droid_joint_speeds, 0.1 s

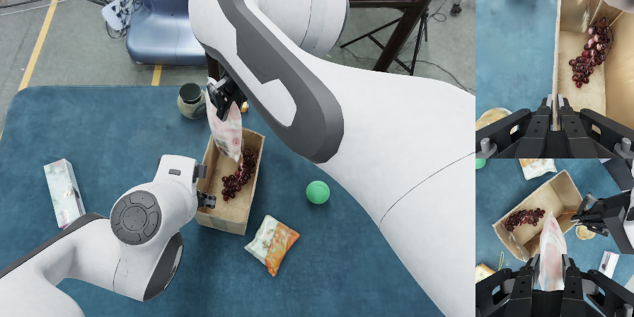R joints 8 20 11 -85 14 97 110, 577 11 335, -22 25 -94, -62 71 34, 27. L joints 24 -5 -46 -158 -6 176 -53, 456 93 149, 37 -9 -92, -15 -99 4, 5. Camera 248 -17 867, 39 2 -92, 3 -100 0

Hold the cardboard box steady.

[-0.13, -0.21, -0.05, -0.32, 0.16, 0.02, -0.16, 0.68, 0.00, 0.00, 0.00, 0.00, 0.00, 0.00, 0.00, 0.53]
